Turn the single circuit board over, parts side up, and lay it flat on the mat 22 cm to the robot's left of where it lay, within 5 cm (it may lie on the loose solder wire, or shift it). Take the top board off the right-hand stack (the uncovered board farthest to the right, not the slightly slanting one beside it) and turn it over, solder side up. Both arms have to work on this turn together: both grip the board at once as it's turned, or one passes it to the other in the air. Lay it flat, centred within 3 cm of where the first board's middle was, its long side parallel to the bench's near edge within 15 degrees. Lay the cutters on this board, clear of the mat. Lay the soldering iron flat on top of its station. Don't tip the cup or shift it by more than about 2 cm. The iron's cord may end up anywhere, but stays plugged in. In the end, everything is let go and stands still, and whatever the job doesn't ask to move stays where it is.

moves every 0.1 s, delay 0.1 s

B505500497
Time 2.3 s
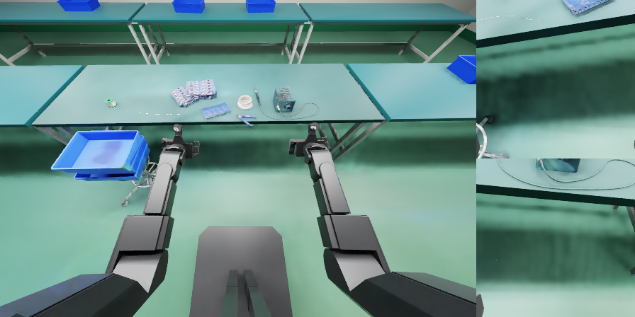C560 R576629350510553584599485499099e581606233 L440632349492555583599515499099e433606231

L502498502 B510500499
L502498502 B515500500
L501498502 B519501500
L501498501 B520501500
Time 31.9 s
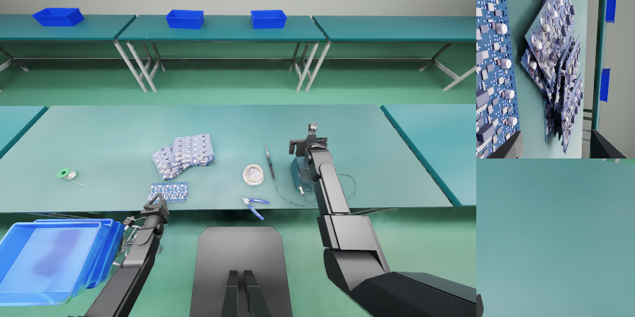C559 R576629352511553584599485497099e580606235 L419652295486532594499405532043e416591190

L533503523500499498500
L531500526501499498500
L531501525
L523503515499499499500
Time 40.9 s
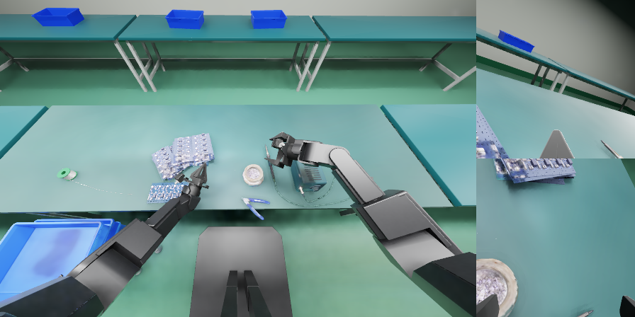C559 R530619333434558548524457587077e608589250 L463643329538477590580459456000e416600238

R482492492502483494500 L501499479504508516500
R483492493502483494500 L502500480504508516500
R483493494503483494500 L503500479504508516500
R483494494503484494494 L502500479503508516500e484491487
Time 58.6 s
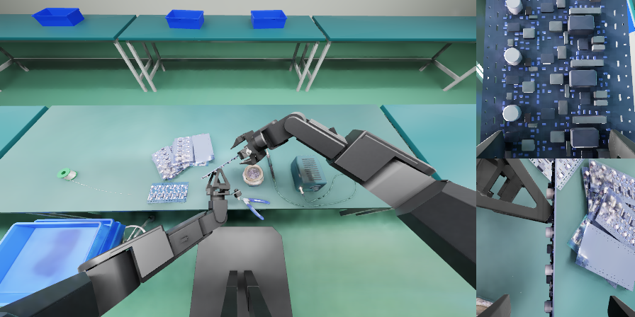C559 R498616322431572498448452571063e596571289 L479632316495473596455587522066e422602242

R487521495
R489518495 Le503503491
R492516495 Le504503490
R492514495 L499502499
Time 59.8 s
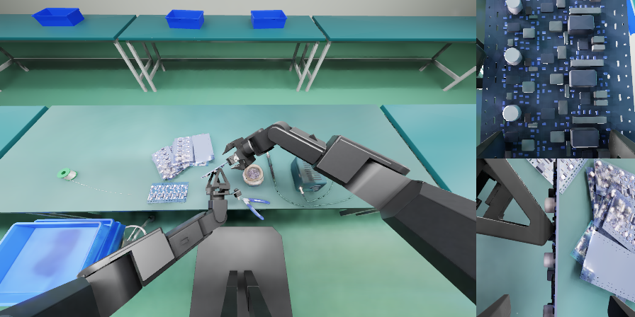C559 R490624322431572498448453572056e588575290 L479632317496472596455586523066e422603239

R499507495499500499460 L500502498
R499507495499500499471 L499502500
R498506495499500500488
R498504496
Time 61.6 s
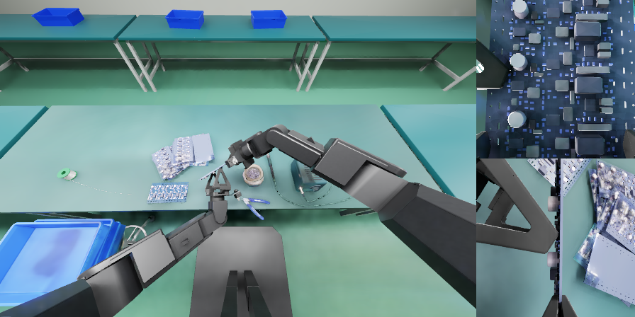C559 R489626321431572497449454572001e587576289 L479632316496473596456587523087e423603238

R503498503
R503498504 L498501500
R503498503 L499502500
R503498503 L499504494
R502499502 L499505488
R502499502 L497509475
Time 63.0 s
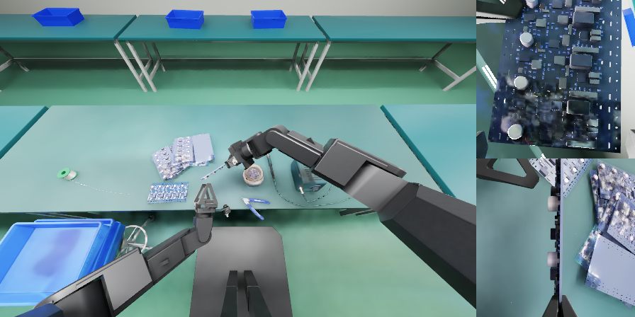C559 R489627320431572497449454572001e587576289 L467632301505471595461587529089e411598228

L469500496498503503500
L470497495498505500500
L462496493499506500500
L465500495499504503500
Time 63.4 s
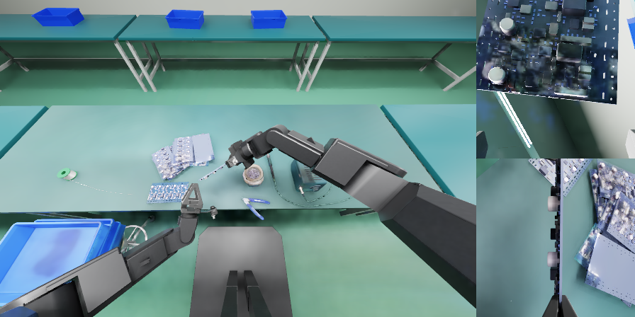C559 R489627321431572497449454572001e587576289 L458630301511470595463587531089e403593228

L469502495498504503500
L466500495498505501500
R500501500 L459499495498506502500
L463502498498503505500
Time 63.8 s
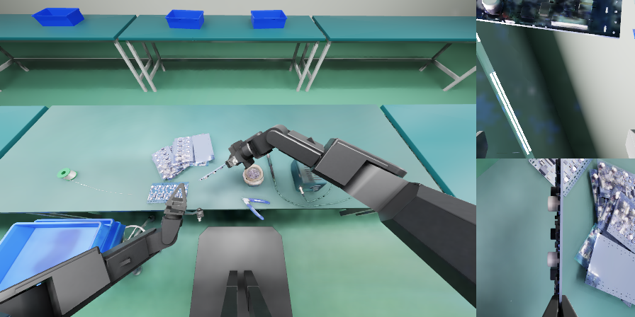C559 R489626321431572497449454572002e587576289 L448628300518469593467588535089e395586229

R498503498502502500499 L466502498498503504500
R497505497503504500499 L466499497499505501500
R495506493503504502499 L459499498499506502500
R495505489 L464500502499503505500
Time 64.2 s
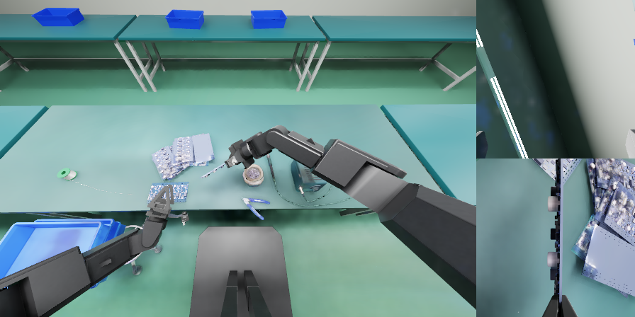C559 R489628322432573503451452573002e587577288 L434626298526470592470588537089e388579230

R494509488505504502499 L465499503499503505500
R492512490509508502499 L466496500499505502500
R492513482506506502499 L466498501499504503500
R490516478507507502499 L468498502500502505500
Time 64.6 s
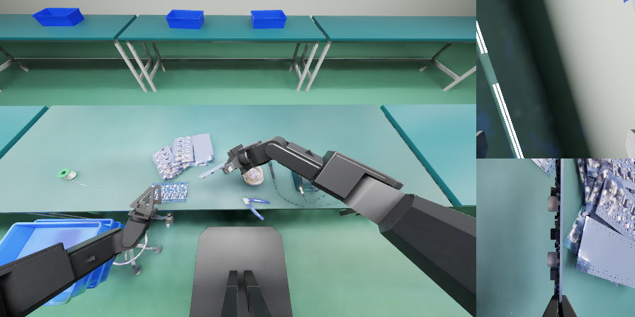C559 R488632321432572515458445572002e587583282 L423625297532470590472588539089e384574232

R487516483512511503499 L475499502500502504500
R484520476512512504499 L486500502
R482523470511511504499 L490500503
R476520470511510504499 L494499502
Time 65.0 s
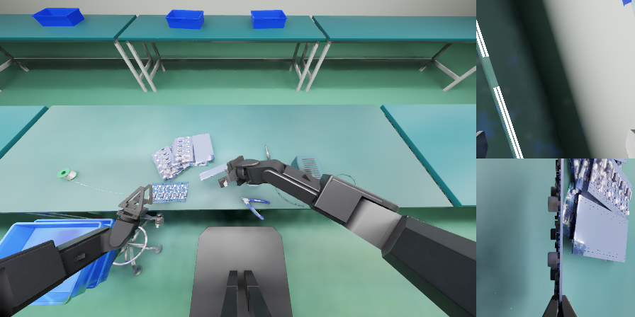C559 R487639319437566541471431566001e587592270 L417625297535471589471587539089e382572233

R473517473512510505499 L495499502
R475521474511511504499 L495499502
R481530473509512502499 L495499502
R482532473509512502499 L495499501
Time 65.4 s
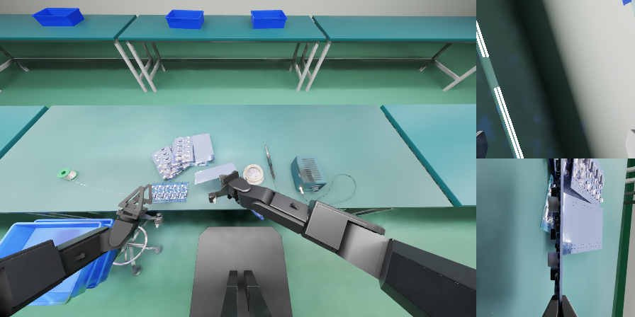C559 R481644313443551565486416553001e579601257 L416625298535471589471587540089e382572234

R481530474510512502499 L497500500
R482531476509512501499
R483533476508511500499
R486534479505508500499
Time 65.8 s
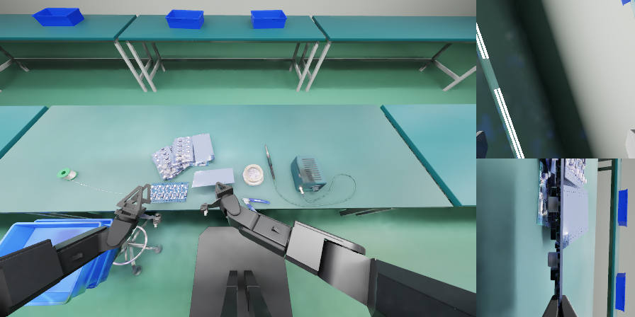C559 R477651308456534583498407537001e568606247 L415624298535472589470587539089e382571234

R488533482501504499499
R492526487501502498499
R493520490
R492516491
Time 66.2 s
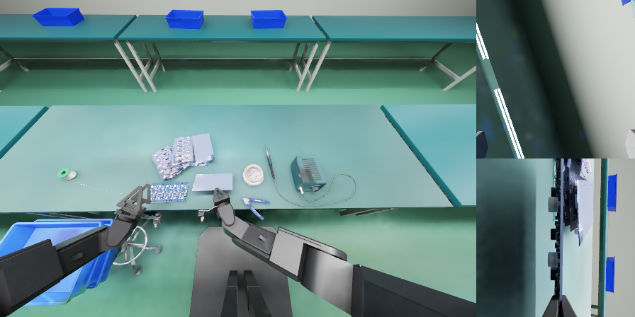C559 R476661305462530588499405532001e558608244 L415624298536472589470587540089e382571234

R492512492
R492509493
R491507493
R491507494
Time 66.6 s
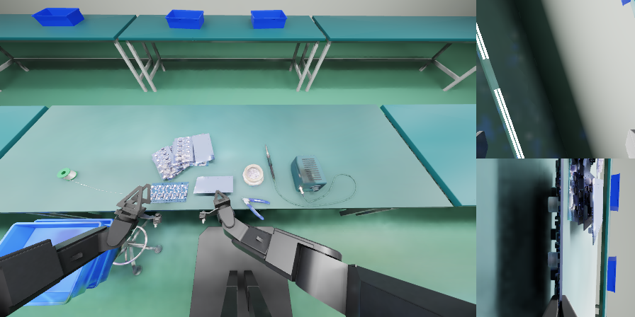C559 R476666304463530588498405532001e554608244 L415624298536472589470587540089e382571234

R491507494
R491505495
R492503496499500501532
R493500497499500501532
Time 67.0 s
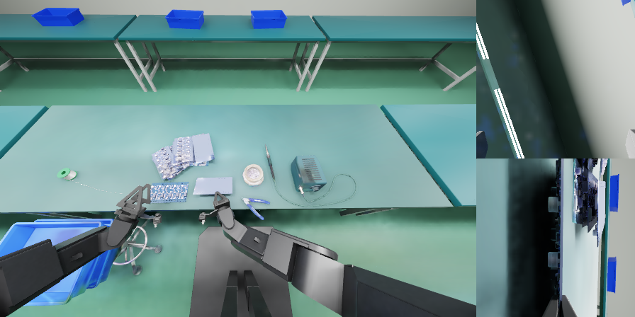C559 R475667303462530588499405532005e552608244 L415624298536472589470587540089e382571234

R493500498499500501525
R493498498499501501506
R493499498
R493498498e496499503
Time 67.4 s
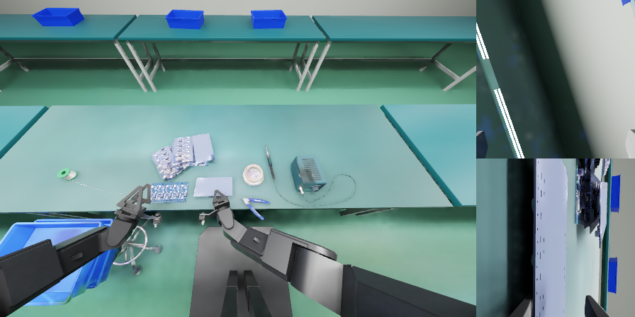C559 R475668303462530588499405532033e552608244 L415624298536472589470587540089e382571234

R496499498
R498501498
hold
hold
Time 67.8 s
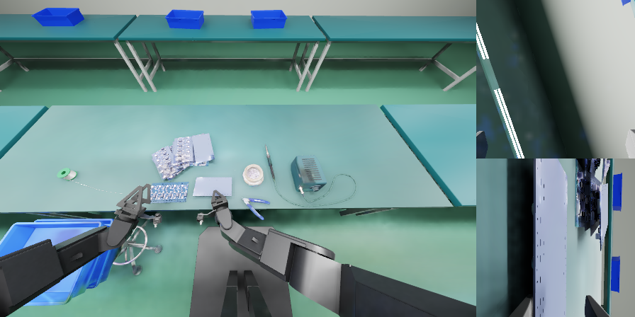C559 R473668303463531587500406533033e551608244 L415624298536472589470587540089e382571234

hold
hold
hold
R502500496
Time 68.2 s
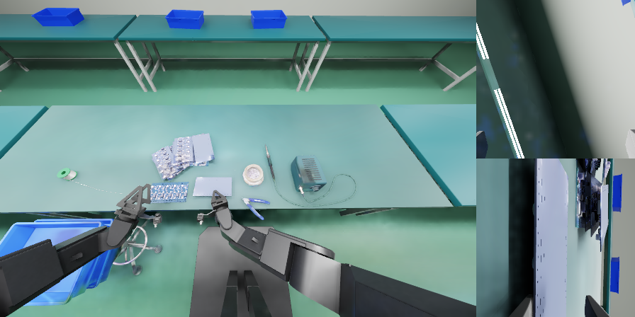C559 R473668303462531587499406533033e551608245 L415624298536472589470587540089e382571234

R504500492
R509499483
R513497476499500501500
R519490474493501502508
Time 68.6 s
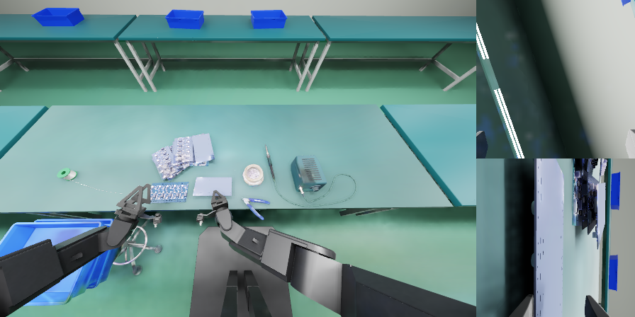C559 R474667301463530588500405532033e553608243 L415624298536472589470587540089e382571234

R520481478488503503508
R520464491486506507513
R516457497484507509510
R520462500484508509511
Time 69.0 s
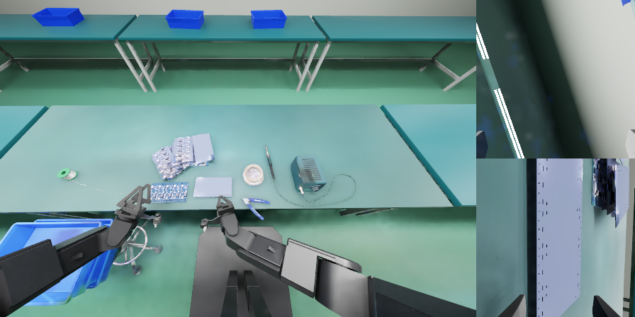C559 R482663294467547582502414550045e566608237 L415624298536472589470587540089e382571234

R524473499484508508507
R529487497483508506508
R532493496483508505506
R532496497483508505508
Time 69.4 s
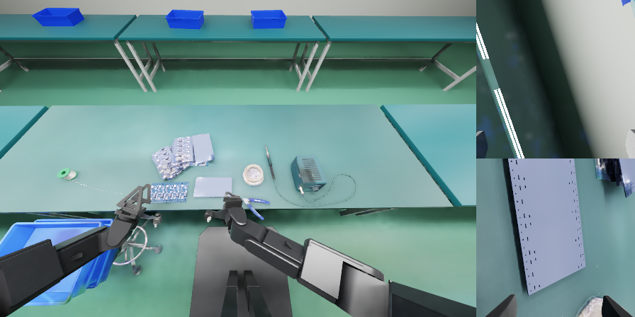C559 R488656294470562572513428568055e575607235 L415624298536472589470587540089e382571234

R532496498483508505506
R532496498483508504507
R533495498483508504505
R533496498483508504508
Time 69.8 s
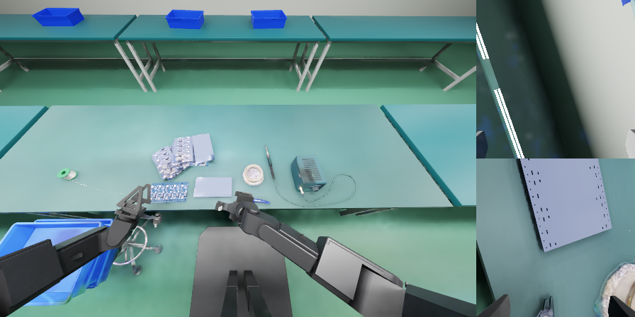C559 R500656292472580554526453584064e583605233 L415624298536472589470587540089e382571234

R533497498484508503506
R532497498484508503508
R529497498486507503505
R524497501491505501500
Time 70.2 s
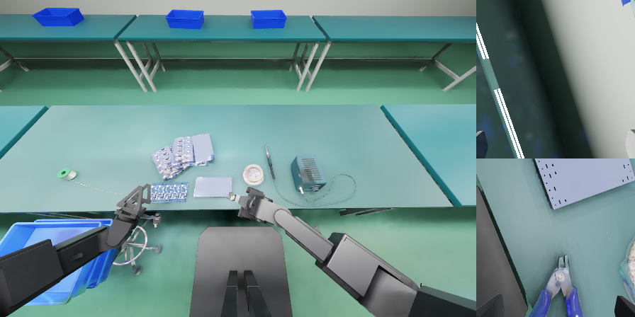C559 R509657290472590534537477590073e588603232 L415624298536472589470587540089e382571234

R521497501492504501505
R517497500493503502505
R518497503495503501500
R517497503495503500500
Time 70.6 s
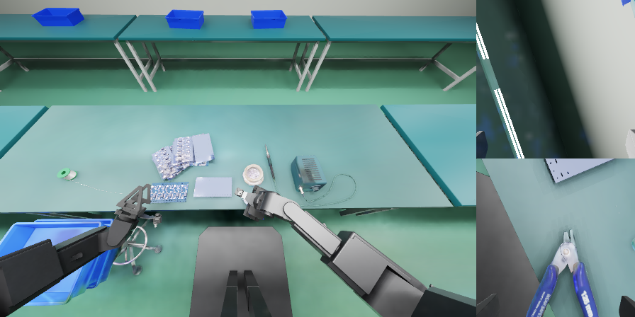C559 R515657288471593523542490590077e591602231 L415624298536472589470587540089e382571234

R515497504496503500500
R512498504
R514499503498502500500
R515499501496502500500
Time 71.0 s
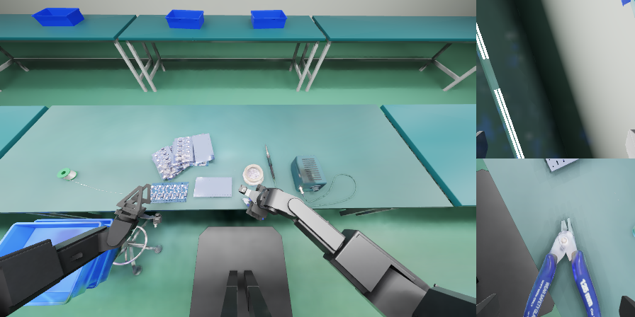C559 R517656288470593519544496590077e593602232 L415624298536472589470587540089e382571234

R516499503496502500500
R512499504
R510500504
R509501502
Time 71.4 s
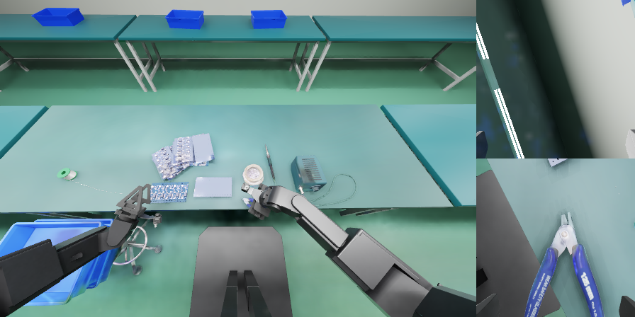C559 R518655289468594515545501589077e594601232 L415624298536472589470587540089e382571234

R509502502
R509502502
R507501501
R504501500
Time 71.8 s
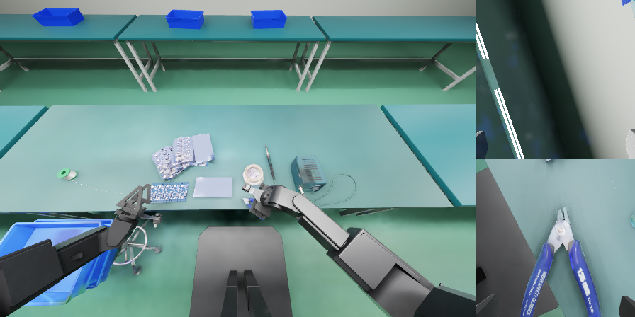C559 R520656289469594516545500589077e595601232 L415624298536472589470587540089e382571234

hold
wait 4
R498507500
R497514501
R496525501
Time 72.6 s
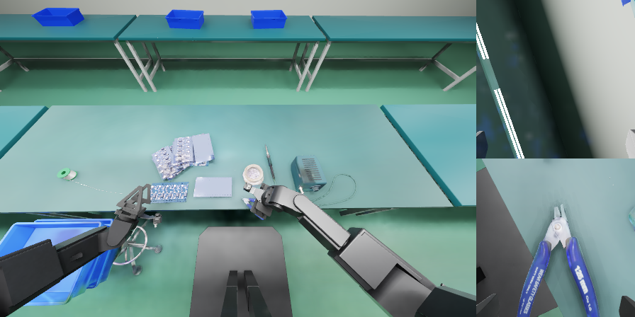C559 R521657289469594515546501589077e595601232 L415624298536472589470587540089e382571234

R494527503
R489525500
R486515499
R488512499
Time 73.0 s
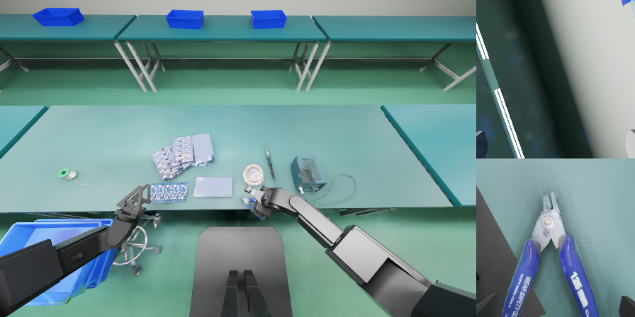C559 R522667290470594515547500588077e594601234 L415624298536472589470587540089e382571234

R489510501
R490511500
R488509499
R488507499
